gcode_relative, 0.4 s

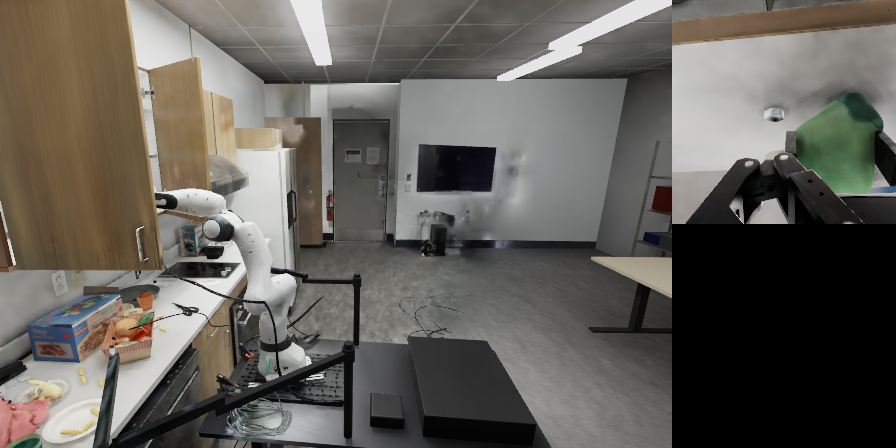R 821 -113 556, 72 -1 -70, 3 100 1, 58. Camera -377 1211 887, 9 -97 -23, -100 -10 0

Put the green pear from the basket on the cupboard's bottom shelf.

G91 G1 X0.0 Y0.0 Z0.0 A0.0 B0.0 C0.0 S24.8
